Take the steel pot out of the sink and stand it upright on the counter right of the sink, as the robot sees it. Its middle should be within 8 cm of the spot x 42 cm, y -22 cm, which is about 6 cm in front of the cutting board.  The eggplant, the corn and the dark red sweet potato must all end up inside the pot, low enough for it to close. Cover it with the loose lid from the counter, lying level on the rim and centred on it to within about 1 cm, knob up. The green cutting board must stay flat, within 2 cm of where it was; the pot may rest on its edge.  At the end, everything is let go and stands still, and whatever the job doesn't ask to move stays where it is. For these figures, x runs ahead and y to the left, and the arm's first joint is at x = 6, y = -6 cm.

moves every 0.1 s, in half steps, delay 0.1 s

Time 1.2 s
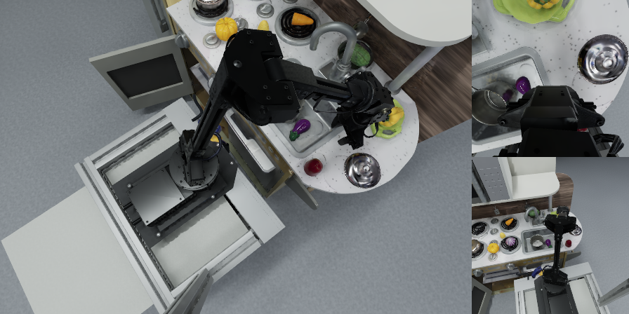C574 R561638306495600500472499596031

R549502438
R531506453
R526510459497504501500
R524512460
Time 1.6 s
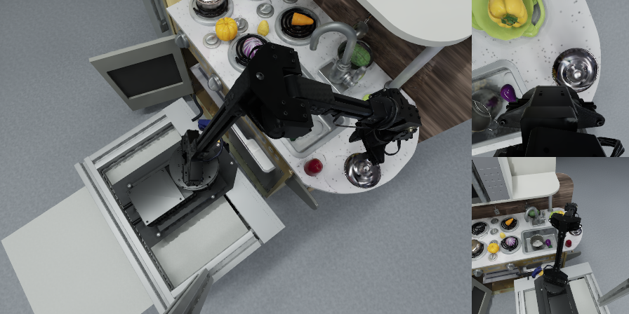C574 R569638298496600499473500596031

R525512463
R515510470
R511514474497502501500
R510518478
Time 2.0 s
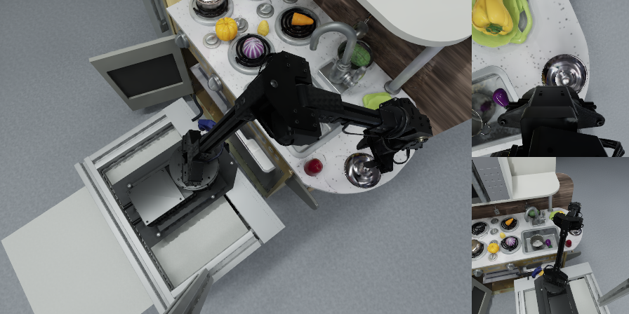C574 R572639295496600499473500596031

R509520480
R509518480
R511516479
R510518478
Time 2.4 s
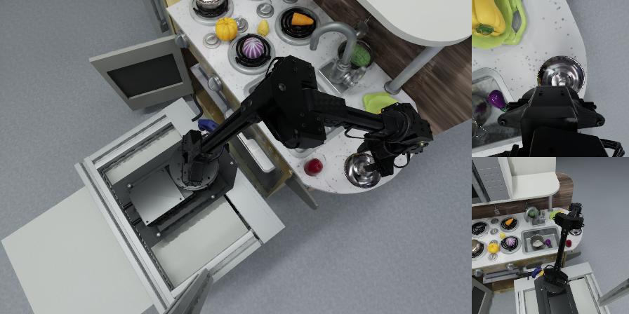C574 R573641293494600498473500596031

R510516478
R506512481
R504508486
R504506486
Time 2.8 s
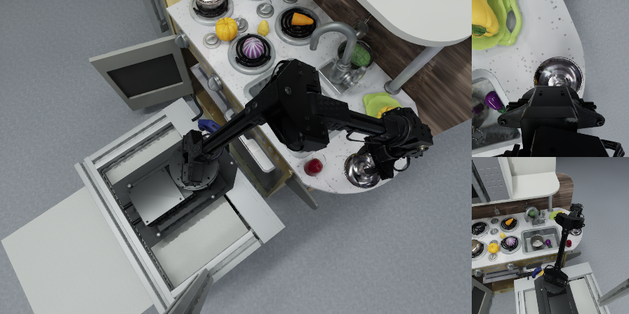C574 R573642292494600498474500596031

R506506487
R504506486
R502504490
R502504494
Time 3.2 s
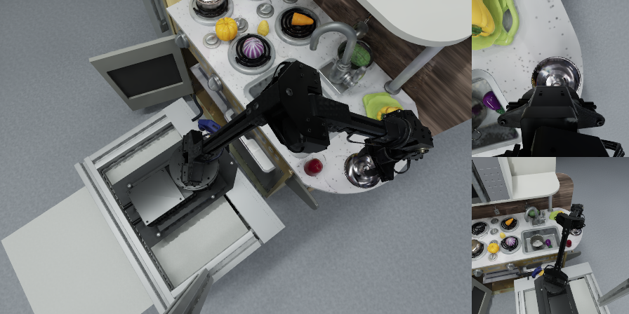C574 R574643291494600498474500597031

hold
hold
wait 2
R499510502
R498520504
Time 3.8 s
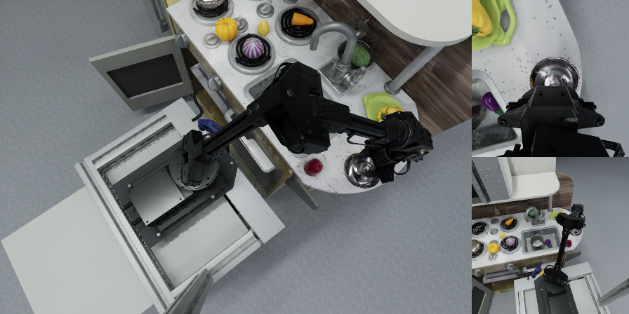C574 R574643291495600498474501597031

R494522504
R493518506
R496516505
R495518507
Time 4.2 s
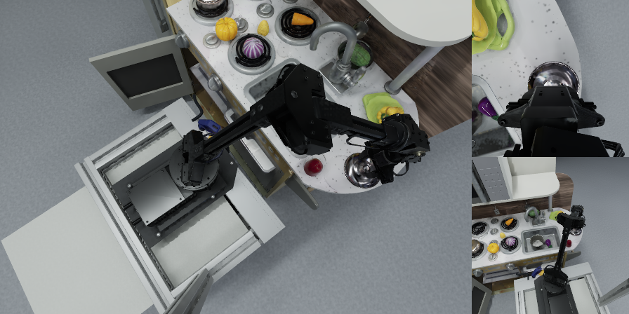C574 R576646291497600498474501597031

R492518508
R492516508
R493510506498498504469
R494506504499498502469
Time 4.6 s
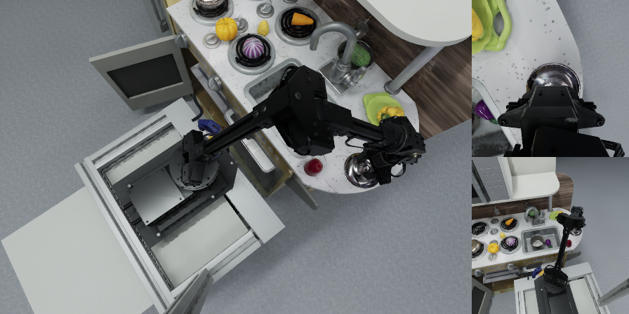C574 R576648290497600497474502597018

R492506508499498502483
R493506506499500502483
R492508508501500503483
R494506504
R494506504
R495504502
R495504502
R496504500
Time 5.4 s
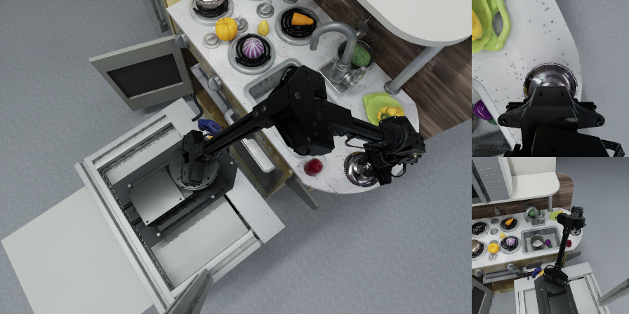C574 R576648290498600497474502596018

R496504500
R497502501
hold
R497504501
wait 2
R514478504
R529454508
R551460513
R564470519499498493490
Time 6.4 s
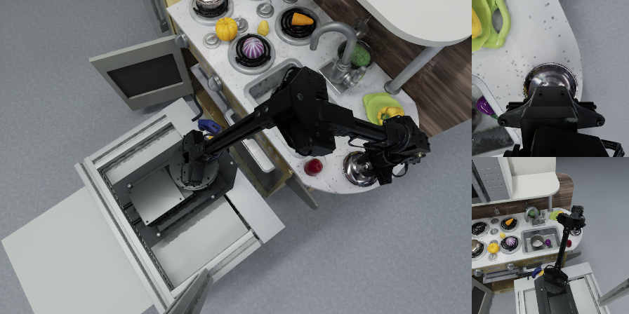C574 R578646291493600497475501597018

R556478522501498494490
R544490519
R538494514499498493490
R529494513
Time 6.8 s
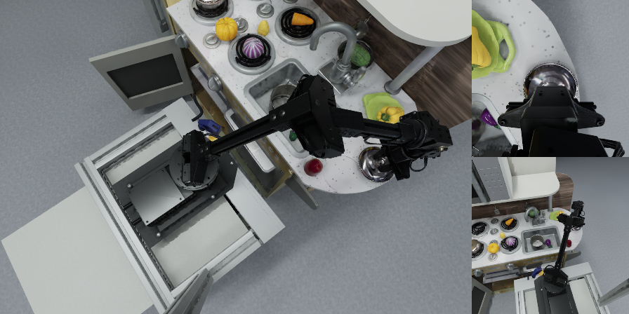C574 R585646293493600497474501597018

R522488510
R516488509
R515494506
R515498506
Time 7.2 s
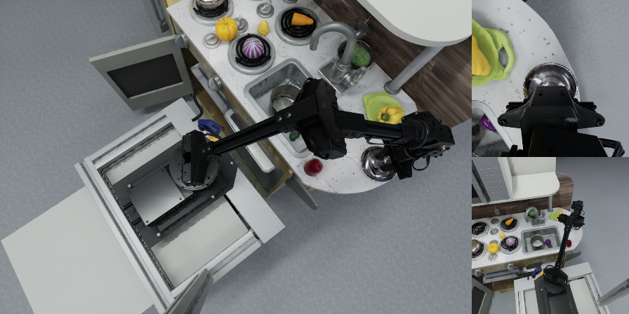C574 R587647294493600497474501597018

R514502508
R510506507
R512506507
R510502507
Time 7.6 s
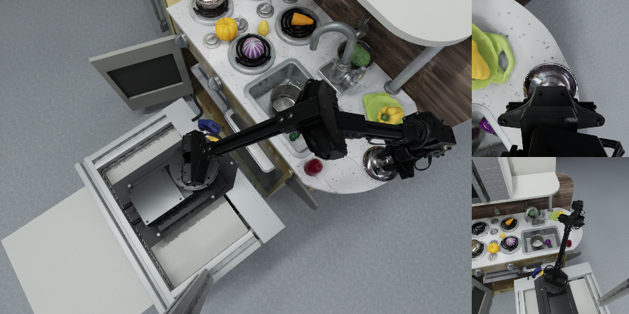C574 R588647294495600497474501597018

R510498507
R508498506
R508498506
R508498506
R507498505
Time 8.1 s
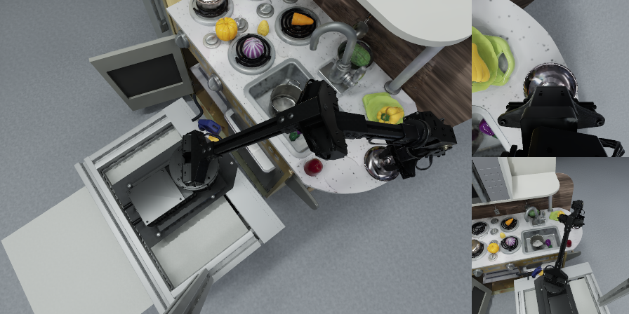C574 R589648294496600497474502597018

R505498504
R502498505
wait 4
R500498500500500500514
R500498500502500501513
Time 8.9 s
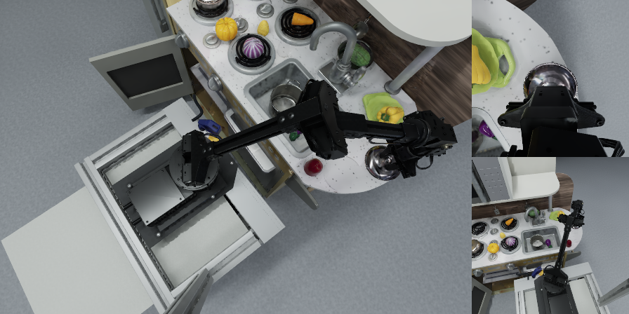C574 R589648294496600497474502597020

R499500502502500501510
R500498496
R500498496
R502498496
R501498494
R500498496
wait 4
R497470503
R491442505500498500500
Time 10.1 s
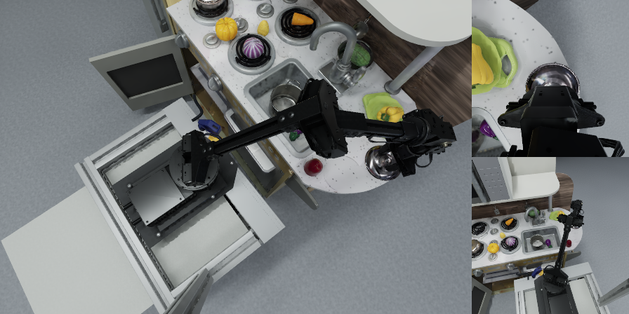C574 R589648295496600497473502596029

R472444519500492500500
R457448534500490496500
R446466544500488496500
R445476552500484496500
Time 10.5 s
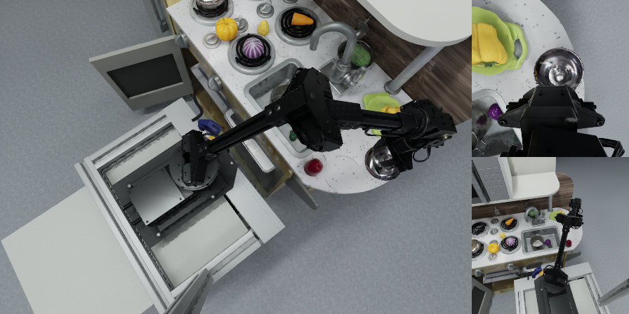C574 R580641299493600496469501595029

R443482552502486496500
R444484548502488496500
R443488547500486496500
R442488549501486494500
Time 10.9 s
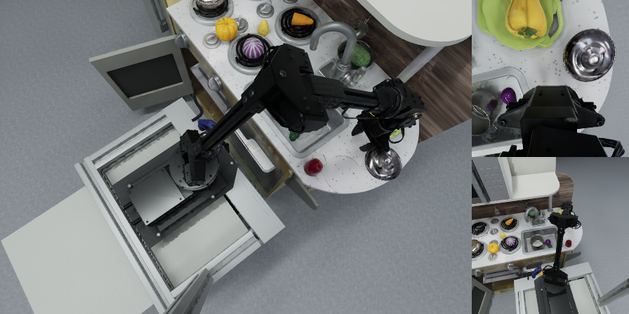C574 R568641307493600495460502592029

R442492549502486496500
R444492550502486496500
R443494547502488496500
R442496549502486496500
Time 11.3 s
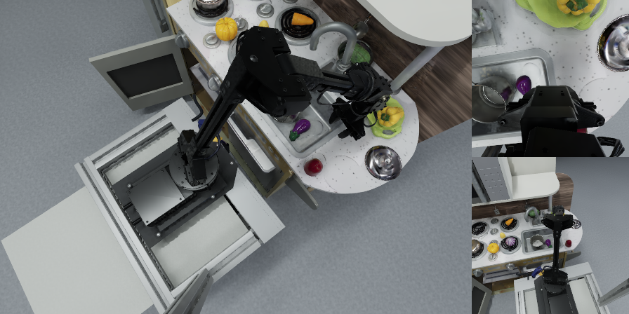C574 R556642315494600494453502588029

R442498549502486494500
R444500548502488496500
R465496531502490496500
R473496527502492494500
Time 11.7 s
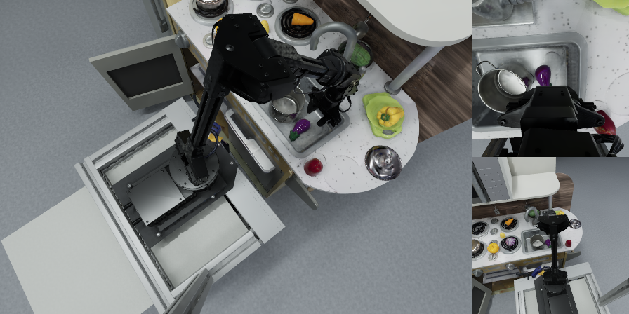C574 R546644323494600494446502584029

R471498527502494496500
R468500528502492496500
R480496520503494497500
R486500513503496497500
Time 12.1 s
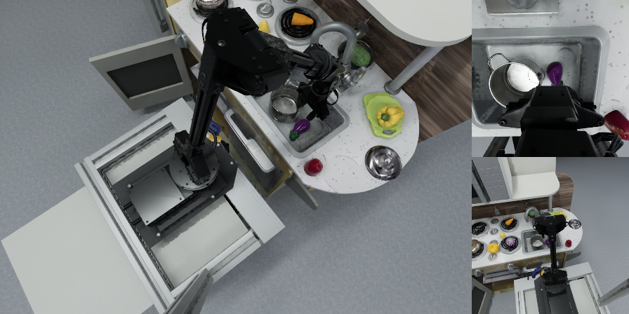C574 R540646326495600494443502582029

R489504510
R488504512
R490504513502496496500
R489506510
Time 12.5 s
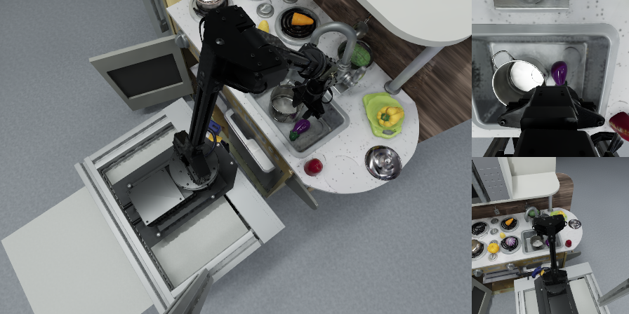C574 R539647328496600495442502582029

R490504509
R490506509
R493506506
R494502504
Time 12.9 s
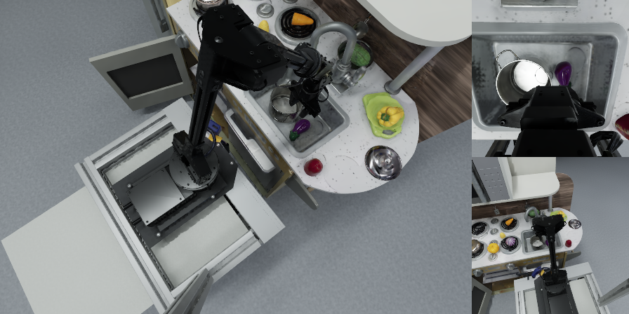C574 R537649329497600495442502581029

R497500503
R498498504
R498498504
R497498503
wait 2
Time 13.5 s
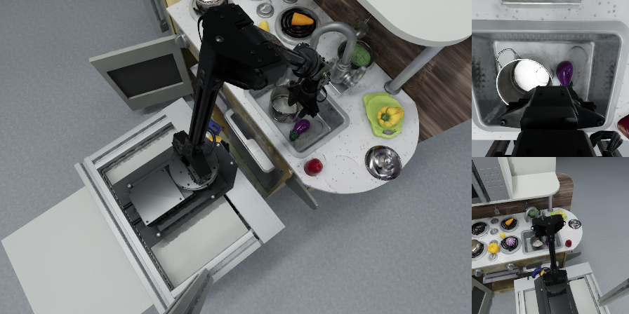C574 R537649329497600495442502581029

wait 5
R500516500
R500528500
R497530501
R496522498
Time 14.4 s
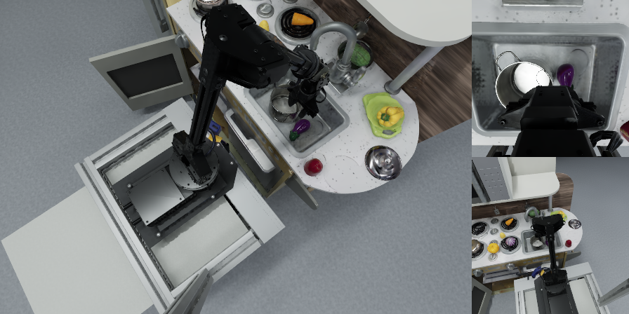C574 R537652330498600496442502581029

R499516497
R498516499
R499520497
R496520498
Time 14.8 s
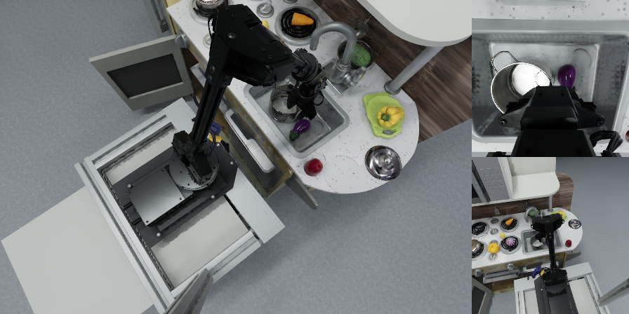C574 R537655330498600496442502581029

R498520499
R496518498
R497512497
R498506499499498502470
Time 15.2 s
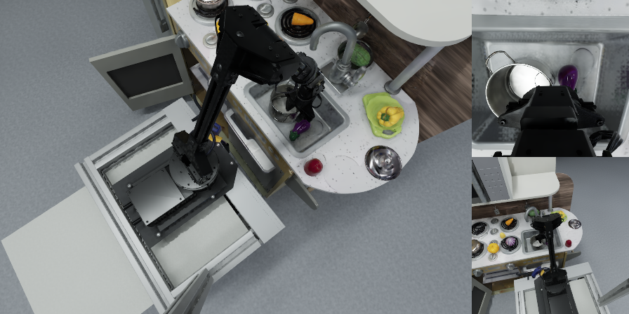C574 R537658330498600496442502581029

R498504499499498502470
R499504497499500502485
R499504497
R499504497
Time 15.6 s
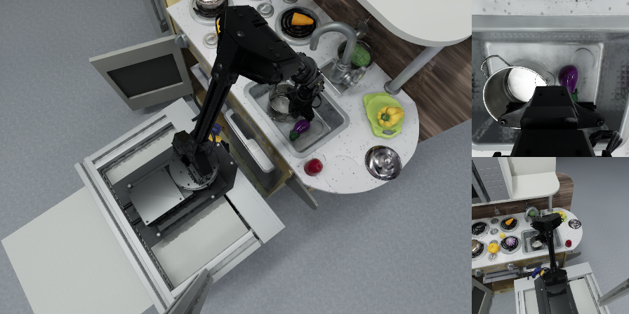C574 R537658330498600496442502582004

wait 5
R503478497
R509454495
R516438494
R526430496504498495496
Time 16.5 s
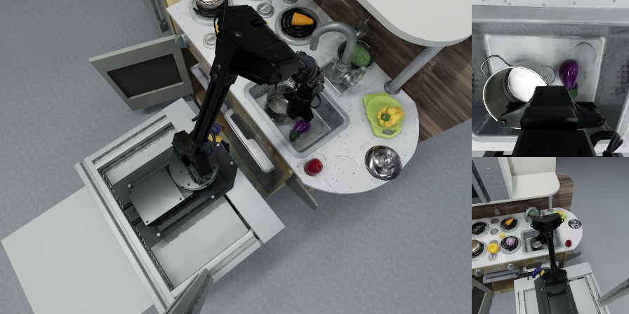C574 R535654328493599492440502580004

R523448497505500493496
R517470501505504493496
R509482504504502495496
R509484504502502494496
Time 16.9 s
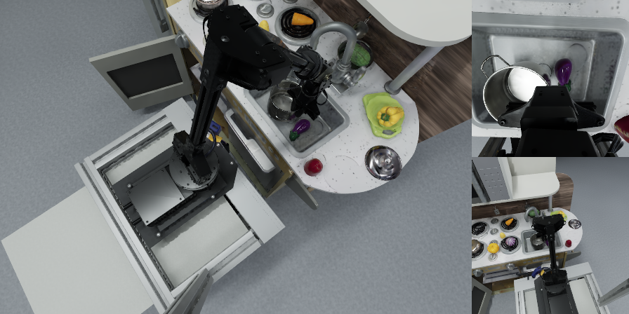C574 R537650327494600493439502579004

R509482504502502494496
R509482504504500495496
R507486503
R504494502
R503496499
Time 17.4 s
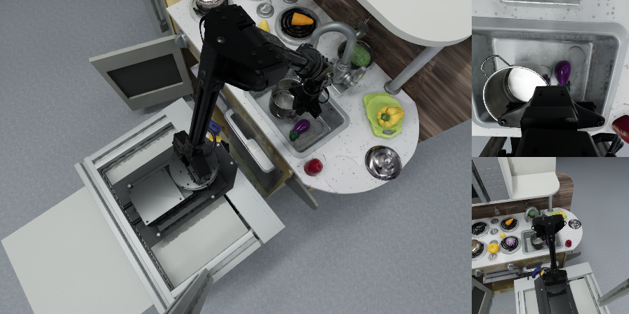C574 R538648328495600494439502579004

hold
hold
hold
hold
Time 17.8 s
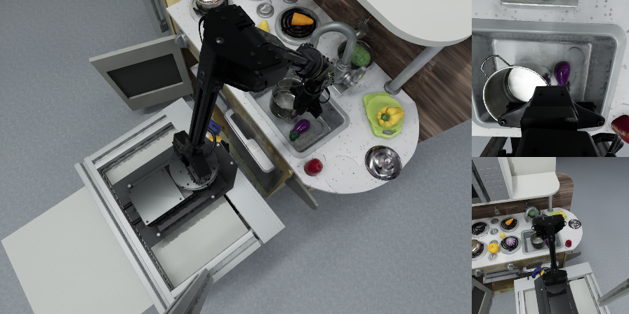C574 R538648328496600494440502580004

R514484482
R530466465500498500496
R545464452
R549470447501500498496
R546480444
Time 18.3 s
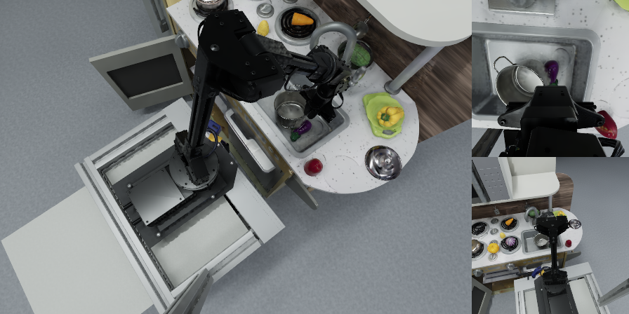C574 R545641320495600494437502578000

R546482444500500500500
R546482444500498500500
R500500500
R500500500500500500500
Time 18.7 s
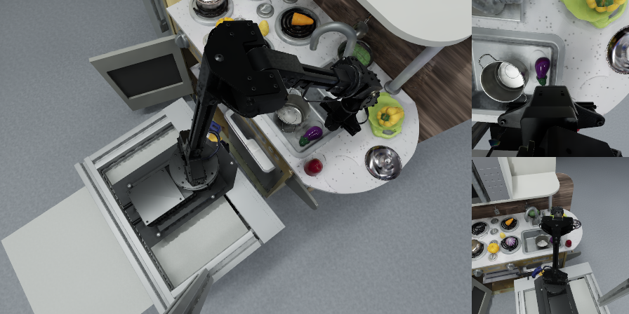C574 R553637311497600495438502579000

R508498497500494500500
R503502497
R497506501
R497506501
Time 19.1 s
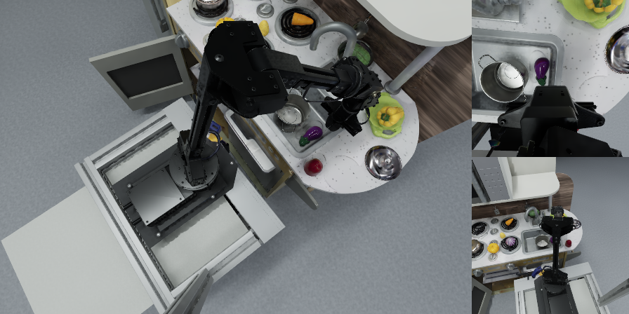C574 R553637312497600495436502577000

R480520522499488502530
R463532541499478502530
R460536546499476502520
R458536547498474504500
R469530537499478502500
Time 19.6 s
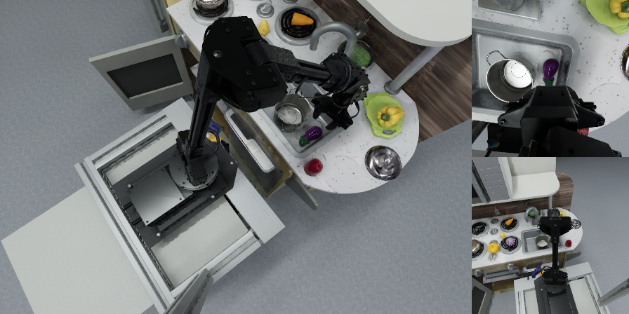C574 R548640318498600495427502568029

R473530527499482502500
R477530523497486501500
R479528519497488503500
R486520513499492502500
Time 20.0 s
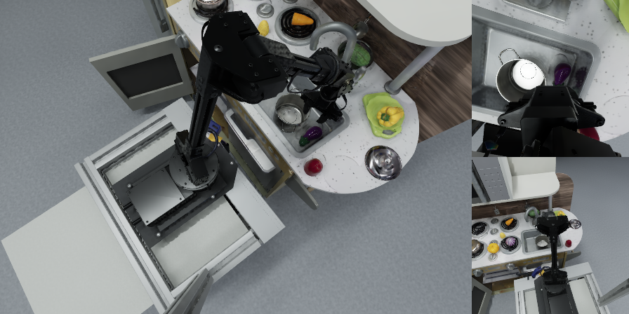C574 R544644322499600495421502561029

R488520508499494502500
R490522509497492501500
R490526509499492502500
R488526508499492502500
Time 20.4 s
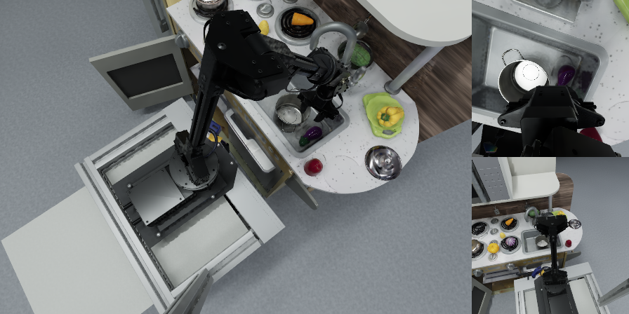C574 R544646323499600495419502559029

R488524508497494503500
R489522506497494501500
R491516505
R492512503
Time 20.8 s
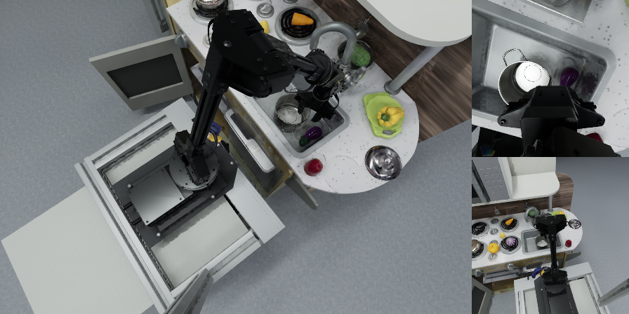C574 R543648324499600495418502557029

R493512501
R494510504
R494510504
R495508502
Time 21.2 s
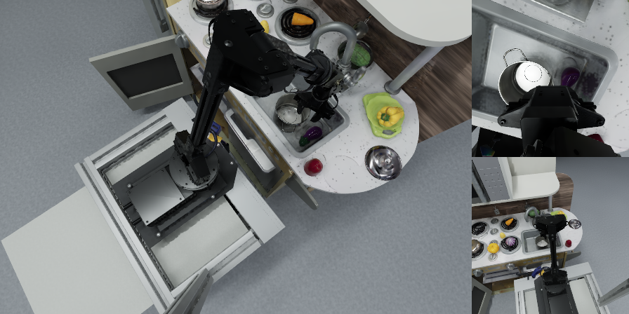C574 R542649324499600495418502557029

R497504501
R497504501
hold
hold
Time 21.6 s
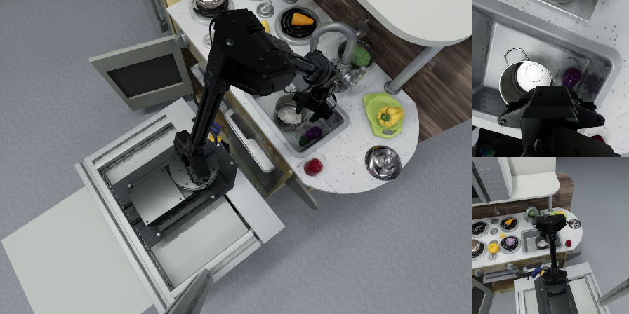C574 R542649324499600495417502556029

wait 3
R500514500
R502526501
R498528499
R496516498
R498512499
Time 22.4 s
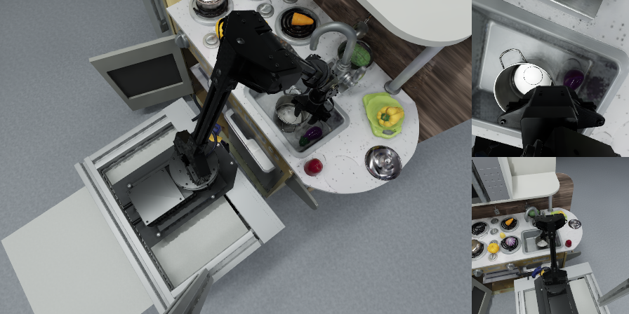C574 R542654324499600495417502556029

R500514500
R500516500
R500516500
R500514500
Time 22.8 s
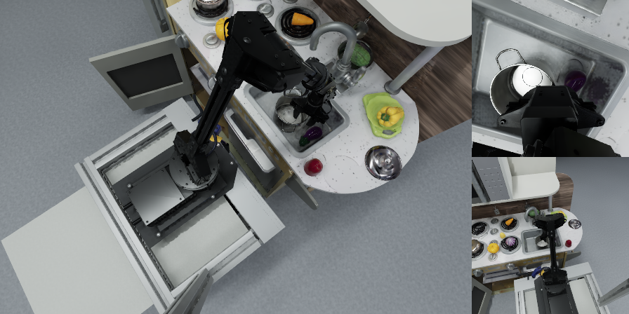C574 R542657324499600495417502556029

R500514500
R500508500501500503471
R500502500501500503471
R503498499500500500485
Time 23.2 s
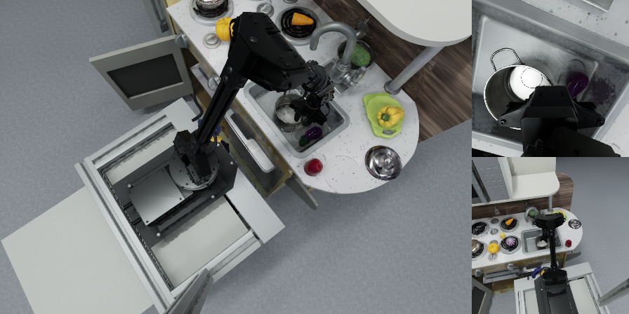C574 R542659324498600495417502556004

hold
hold
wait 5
R511480505
R519462511
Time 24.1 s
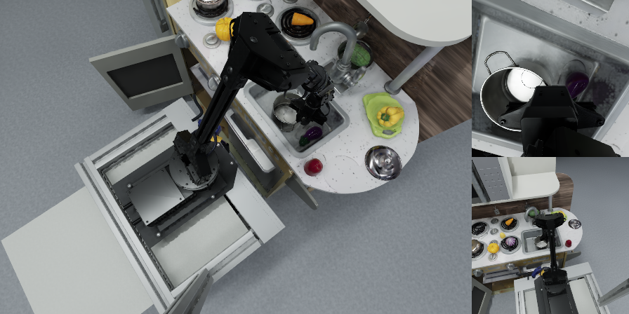C574 R541659324497600494417501555004

R521456507
R532446507
R522462505
R512482503
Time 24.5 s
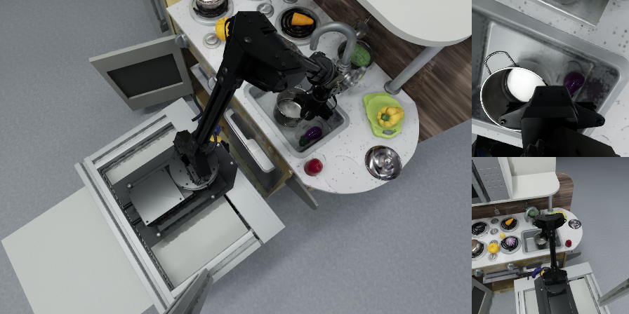C574 R544652326496600493416500555004

R505490498
R504490500
R504490500
R504490500
R504494500
R503496499
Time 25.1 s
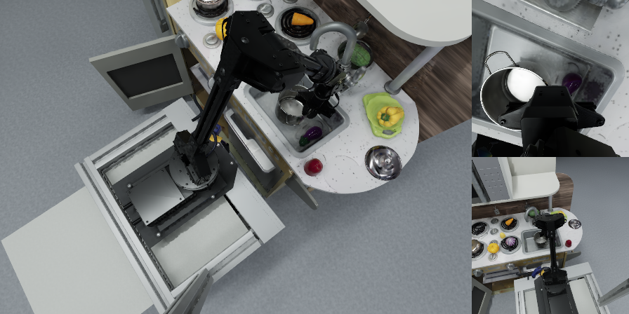C574 R544652326496600494416500555004

R504496500
hold
hold
hold
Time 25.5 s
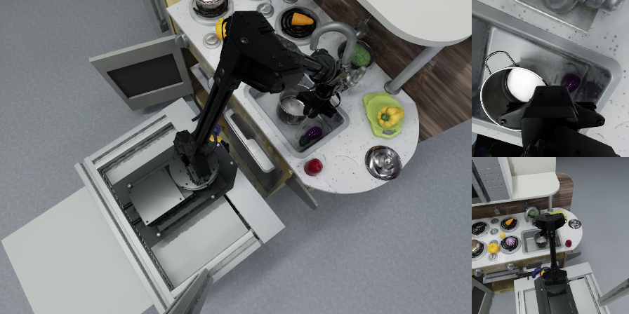C574 R544651326496600494416500555004

hold
R514482482
R529464463
R540454454
R539454451
R538458453
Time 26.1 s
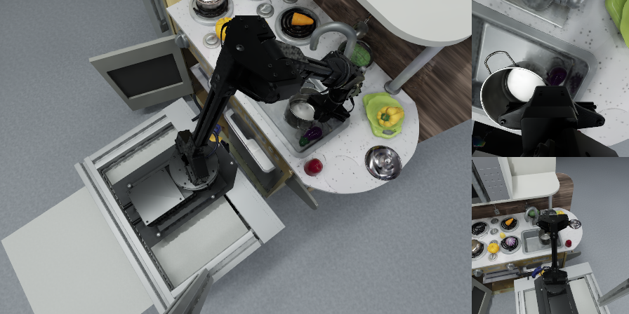C574 R551643318496600494416500554004

R540456454
R541466450
R543474447502504496496
R544484443
